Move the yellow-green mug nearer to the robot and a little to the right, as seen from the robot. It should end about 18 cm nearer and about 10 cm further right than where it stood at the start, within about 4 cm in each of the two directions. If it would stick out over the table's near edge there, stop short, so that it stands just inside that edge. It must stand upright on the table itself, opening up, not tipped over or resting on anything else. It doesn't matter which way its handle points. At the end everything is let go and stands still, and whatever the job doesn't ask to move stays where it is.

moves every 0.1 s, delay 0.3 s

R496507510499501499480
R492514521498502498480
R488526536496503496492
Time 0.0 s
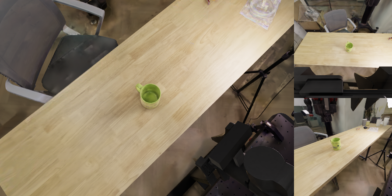C574 R538640253447568551571501571073

R485537544493504494508
R484542547492503494500
R482541547493503494500
R482539546493503495500
R482539546494503495500
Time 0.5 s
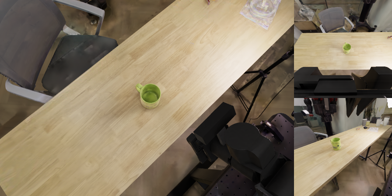C574 R532648267453572552575501566054

R483541547493503495500
R484543547493503495500
R485545546493504495500
R486547543492504494500
R488546540493503494500
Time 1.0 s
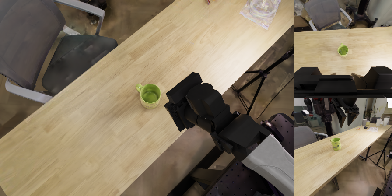C574 R524662288460577549579501562054

R489545537494503495500
R494538528496502496500
R496532521497501497500
R500523511497501498500
R502518505497501498500
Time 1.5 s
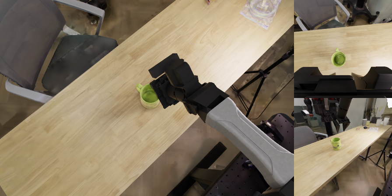C574 R517676305465582546581501559054

R504516501497500498500
R504516500497500497500
R505518499496500497500
R505518499496500497500
R505517498497500497500
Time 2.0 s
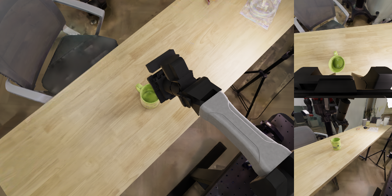C574 R516677308465581547581501558054

R503511499
R501505498
R501503498
R501502498
R501503498
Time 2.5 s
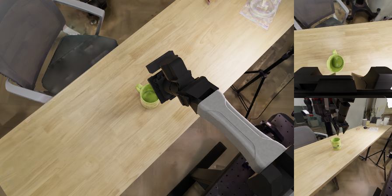C574 R517681308467583545581501558054

R500502498
R501502498
R501502498
R500502498
R500503498
R500502498
R500502498
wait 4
R493507511
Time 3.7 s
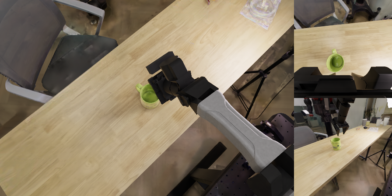C574 R517682308468584544581501558054

R486514522
R484522525
R486523520502500502500
R489516515503500503500
R491502514504500503500
R493499511504501503500
R493500511504501503500
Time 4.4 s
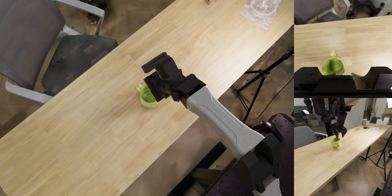C574 R513694313469585542581501558054

R494503510503500503500
R497508505
R498511504
R499511503
R500512502
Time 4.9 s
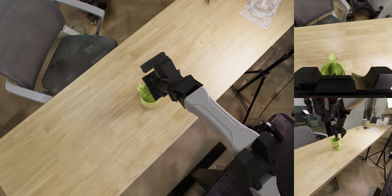C574 R512695315467583545581501558054

R500514501
R500512501
R500509501
R500506501
R500504502
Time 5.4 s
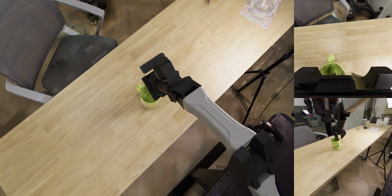C574 R511698316467583545581501558054

R500504502
R500504502
R500503501
hold
hold
hold
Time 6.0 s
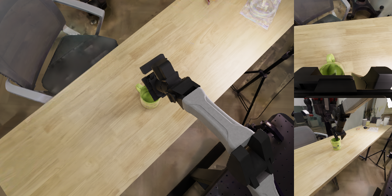C574 R511700316467583545581501558054

hold
hold
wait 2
R500500500501500500460
R500500500501501500460
R501500499500501499461
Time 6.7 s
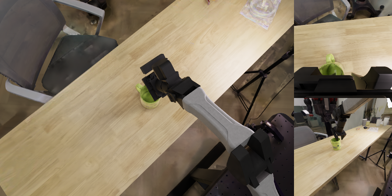C574 R511700316467583545581501558054

R500498499500500499482
R500497500500501500494
R500497500500501500494
R500497500500501500494
R500493500
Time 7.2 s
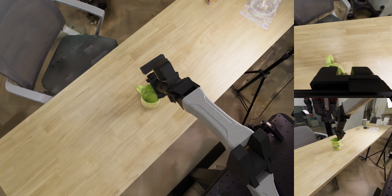C574 R511700316466583545581501559007

R500488500
R501481501
R501474502
R502469504503500502494
R503465506505500503494
R502465507505500503494
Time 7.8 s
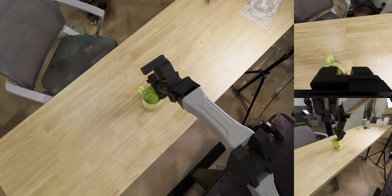C574 R513700314469585542581501558006

R501466507505500503494
R500466508506500503494
R499466509506500504494
R499466509506500504494
R499466509506500504494
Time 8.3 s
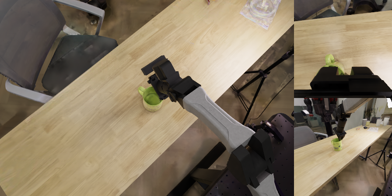C574 R514700313469586541581501558006

R498467509506500504494
R497469508506500504494
R496476505505500503494
R496488502503500501494
R498501500
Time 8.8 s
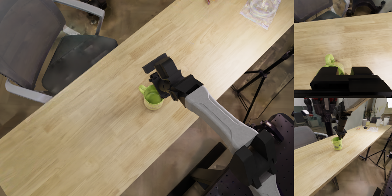C574 R514695315468584543582501558006

R499508499
R499509499
R499509499
R500508499
R500508499
R500508499
R500508499
R500508499
R500508499
R514505496
R527503493498500499494
R546497484496499498494
R558476488
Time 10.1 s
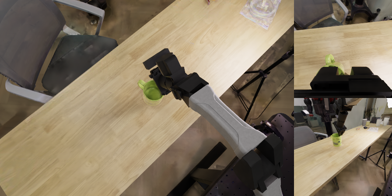C574 R514691316467582547582500558006

R559459495504499504494
R560464493503498503494
R556477489502497503494
R552489484501496503494
R539498485501495503494
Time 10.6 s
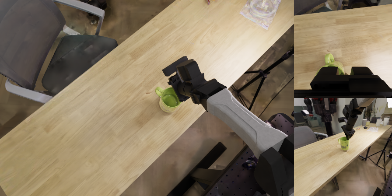C574 R538695310473587542584499555006

R529502488501495503494
R514500494502495504494
R505497496502496504494
R499497496502496503494
R500500496501497503494
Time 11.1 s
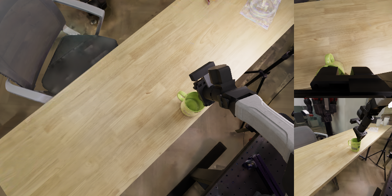C574 R557700306473587541583499555006

R500500496500498502494
R500499495499498502494
R500499495
R500499495
R500499495
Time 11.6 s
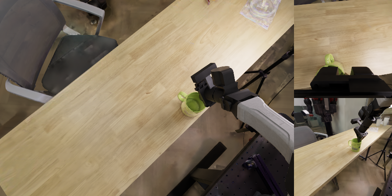C574 R556700307471586543582499557006

R500499495
R501499495
R500499495
R500500495
R500499497
R500499498
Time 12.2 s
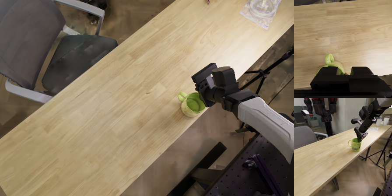C574 R556700306470585542582500558006

hold
hold
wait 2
R500498500500500500540
R499497501500500500540
R499493503501501500540
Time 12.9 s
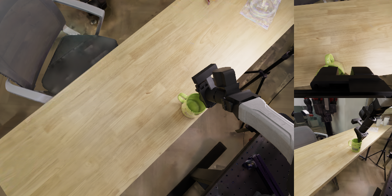C574 R556700305469586542581501558006

R498489507501501500519
R497481510
R495472515504501500500
R495460518506501501500
R496453516507501501500
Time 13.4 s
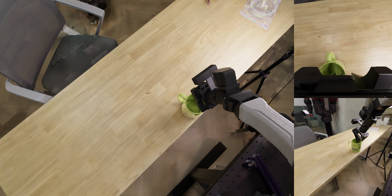C574 R557700302469588537581504559054

R500451510507501501500
R504452504507501501500
R510458496505501500500
R514463492505501500500
R512478495504501499500
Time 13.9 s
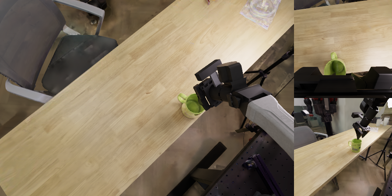C574 R557686301469587538581503559054

R508493498
R504505500
R503509500
R503507501
R503506502
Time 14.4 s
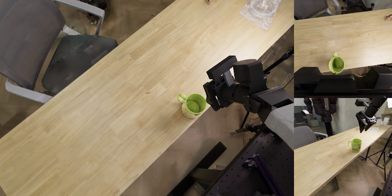C574 R560675299468585543582502558054

R502506502
R502506502
R502506502
R502506501
R501505501
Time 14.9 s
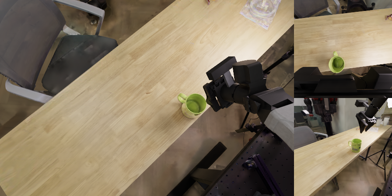C574 R560675299468585542581502558054

R501504501
R500502501
hold
hold
hold
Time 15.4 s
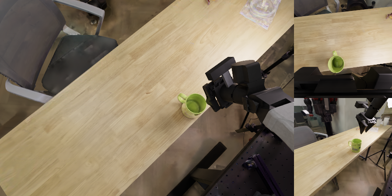C574 R561677299469586542581501558054

hold
hold
hold
hold
hold
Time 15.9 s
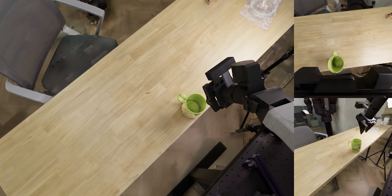C574 R561677299469586542581501558054

hold
hold
hold
hold
hold
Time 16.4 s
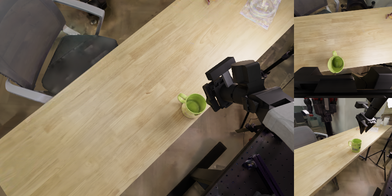C574 R561677299469585542581501558054

done
